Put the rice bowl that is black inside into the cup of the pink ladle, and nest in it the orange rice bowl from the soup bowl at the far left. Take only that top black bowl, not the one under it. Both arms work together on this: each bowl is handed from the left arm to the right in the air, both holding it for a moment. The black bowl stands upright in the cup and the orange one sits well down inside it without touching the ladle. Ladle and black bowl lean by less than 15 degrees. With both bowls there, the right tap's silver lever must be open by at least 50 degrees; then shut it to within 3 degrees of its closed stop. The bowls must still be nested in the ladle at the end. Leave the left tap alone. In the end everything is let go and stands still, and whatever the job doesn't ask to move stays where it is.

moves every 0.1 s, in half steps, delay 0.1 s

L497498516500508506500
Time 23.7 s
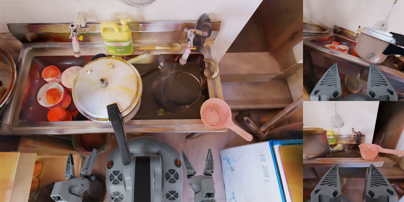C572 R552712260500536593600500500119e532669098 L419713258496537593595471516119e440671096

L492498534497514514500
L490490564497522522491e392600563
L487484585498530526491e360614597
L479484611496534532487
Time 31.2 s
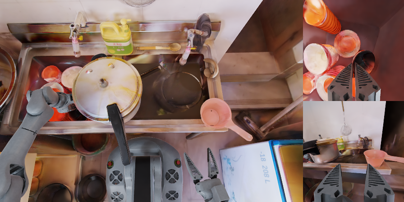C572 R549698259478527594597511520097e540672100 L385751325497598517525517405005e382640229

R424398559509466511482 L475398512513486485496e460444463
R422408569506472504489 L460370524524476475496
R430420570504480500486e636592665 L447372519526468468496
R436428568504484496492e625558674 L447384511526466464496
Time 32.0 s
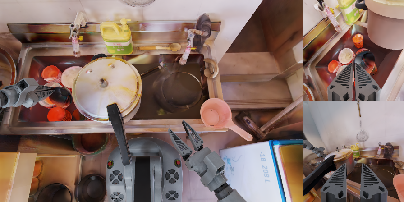C572 R523670282450523583586518547056e585698154 L374703333524583551566525429005e365627206

R441440575498496494486 L491390513522466461496
R433430584498496494490 L503388514520466461496
R443428585500500492488 L523390513516470463496e491502459
R451428579500502492492e559358622 L537394512512474465496e494508470
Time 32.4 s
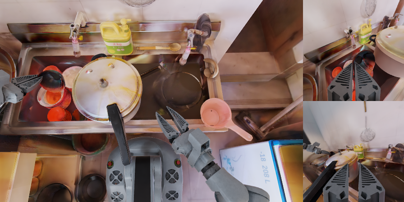C572 R508662295446529579584519550037e600685183 L374674339531562572586514451005e362624195

R458430568500504494493e533374610 L562434506504478468496
R468422564504508494500 L576424509504482472496
R458412562504508496500 L588426503503486478496
R446404561504506498500 L594432502501488480496
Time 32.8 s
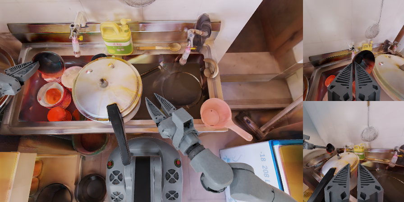C572 R498657308450536579587518547029e604665206 L386653342531549582594496466005e361625192

R443406549504506500500 L598450496497494486496e506536540
R448426535502506500500e461436580 L599456494497496490496e509536551
R454444523500504502500e497404546 L611488489493500492496
R474432526504508502500 L605476486494500494496
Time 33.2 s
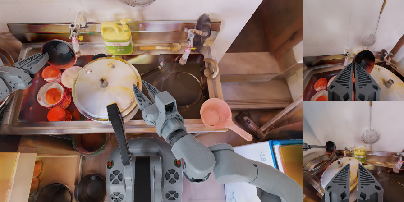C572 R487647316454539580589518543029e594656226 L404641342530546584595486473005e362629198

R479436523504510502500 L605470482494498496496
R475442516502510502500e501382518 L610476479494498498496
R477436513504510502500e497380512 L620478471496500498496
R477426511508510504500 L626486464494500500496e514468527
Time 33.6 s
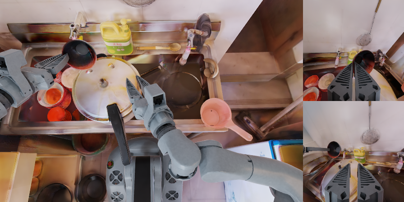C572 R482643319459541581591519536029e594637231 L425637338529550582596482477005e365628206

R480440505506508504500 L611498463494500502496e513464523
R484458501504506502500 L586486467498498502496
R492470502 L560496476
R498480500 L539490482
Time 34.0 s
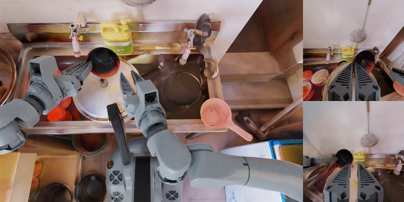C572 R478635320462539584593520532029e593622232 L445639332528554579596482479005e368623210

Re505474490 L517498489e498474492
Re505476490 L506498494e500480494
R498484500 L500490498
R498494500 L504498496
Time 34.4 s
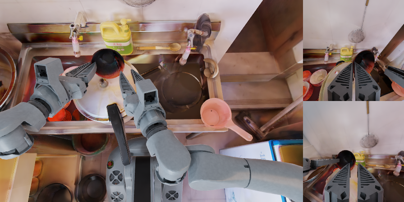C572 R478634320463538585593520532029e593618231 L448638330528553580596482479005e368619210

R500506500 L504502496
L504504496
L502504496
L502502498
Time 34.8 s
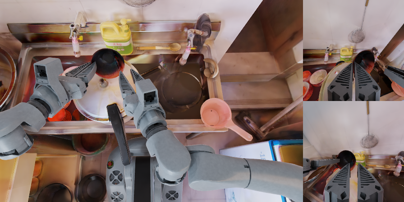C572 R478634320463538585593520532029e593618231 L448638330528553580596482478005e368619209

hold
hold
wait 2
R499512520504494504500
R496522540507488508500
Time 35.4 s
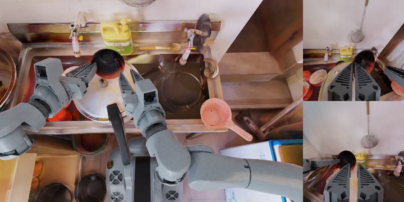C572 R477634321461537584592520533029e593618231 L448638330528553580596482478005e368619209

R497534554506490506500
R490536558504494504500
R485530549
R481526541
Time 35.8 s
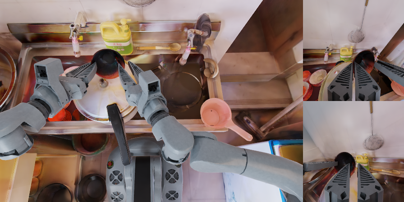C572 R475638331454531583589523540029e594625231 L448638330528553580596482478005e368619209

R489514523500500500495
R496508508500500500495
R500502502500500500474e500488498
R502502502500500500476e502486496
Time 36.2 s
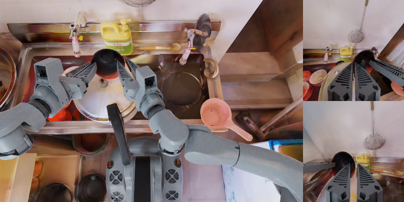C572 R473641334454532583589523540016e592625233 L449638330528554580596482478005e368619209

R502490502502500500492
R502492502502500500493
R502496502502500500493
hold
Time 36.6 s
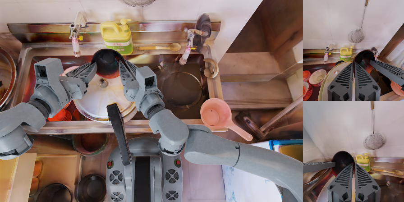C572 R473641334454532583588523540007e592624232 L449638330528554580596482478005e368619209

hold
hold
hold
hold
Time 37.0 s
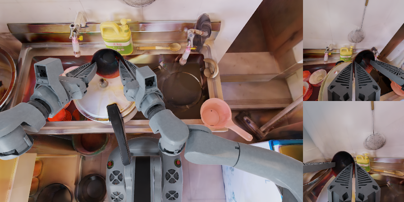C572 R473640334454531583588523541007e592624232 L449638330528554580596482478005e368619209

hold
L500500500498500502520
L500500500498500502520
R500500500500500500494 L493482480500500500515
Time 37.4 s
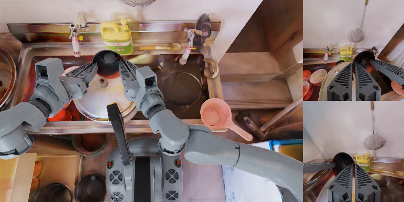C572 R473641335454531583588523541005e592624232 L448639330528554579596482478016e368618209

R498498500500500500495 L487472459e485466455
R526502494492498498495 L446484471500498500500e480470439
R555506489484498497495 L409484488500496500500
R595512486478496497495 L390534503494492504500
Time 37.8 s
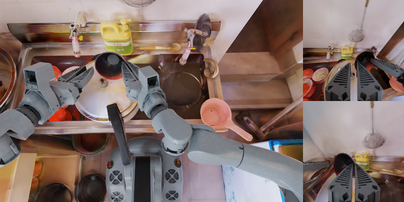C572 R477642334454535581588524540005e595623230 L442636324528555579596482478024e365615202

R617520481472494494495 L385564513490490503500
R635530482469496490495 L391588515486488503500
R637538482469496488495 L395596516486486505500
R636548478469496488495 L401598514486484505500
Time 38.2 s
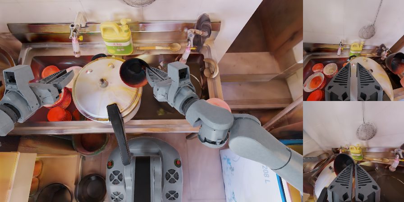C572 R500649330453554570588526539005e603622220 L420649327521560577598484486024e363616195

R632552474469498488495e509510491 L403600514486484505500
R628554470469500488495e502510500 L405602512486484507500
R628572466465502488495 L407602510486482507500
R627564462465504490495 L409602506486480507500
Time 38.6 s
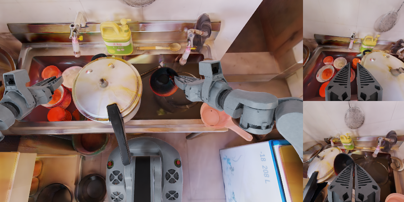C572 R528660325459572556591525533005e605622217 L400668330509568573599488499024e362619194

R621552459469506490495 L407600506488480507500
R617544459471508490495 L405600506487480509500e501532516
R615540459471510490495 L408600504488480507500e503536520
R592530466476510493495 L410622494484480507500
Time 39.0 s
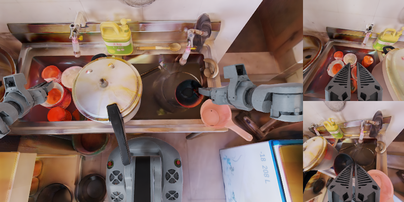C572 R555674316469587539594524522005e604619218 L381686332494573568599495514024e362623196

R569492482490508495495 L410612496488480507500
R569492480488510495495 L410602500490480507500
R584508471482514493495 L410600498490480507500
R592508472485516491495 L412600499492480507500
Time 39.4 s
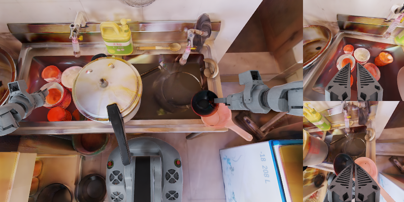C572 R573681309476593527597523510005e602608216 L361708331480578559596503528024e363629201

R594520468482516493495 L412600499492482505500
R566530476486512495496 L414604499492484505500e514548533
R533532488492508498495 L416604501494484506500e518554535
R510526493 L436622492492488502500
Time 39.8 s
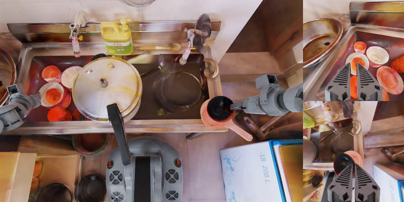C572 R590686303483597519598518498005e599600216 L341726332469579553591510540024e366636207

R502514496e496486498 L448608503496490502500
R496504500e494480496 L469580510498492502500
R488492507 L493560512
R488496503 L501532510
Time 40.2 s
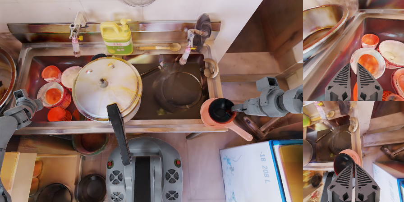C572 R592689302483597518598518496005e598599216 L331745332464580549588513545024e370643214

R490498499 L502512504
R492500500
hold
hold
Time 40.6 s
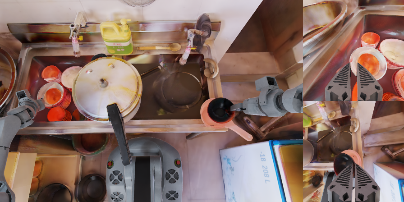C572 R591689302483597518598518496005e598599216 L331748333464580548588513545024e371645216

hold
hold
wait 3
R502522500500508502496 L504516502496490508500
R502542498498518506496 L510534507491480515500
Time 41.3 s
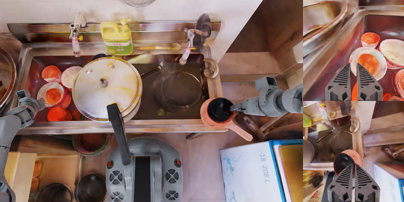C572 R591690302482597518598519495005e599599216 L331748333462580547587514547024e372645217

R508560497496518506496 L523548515493486512500
R508570498496514504496 L523552521496494506500
R506574496496508502496 L511544517
R500500500500500500496 L500500500500500500500
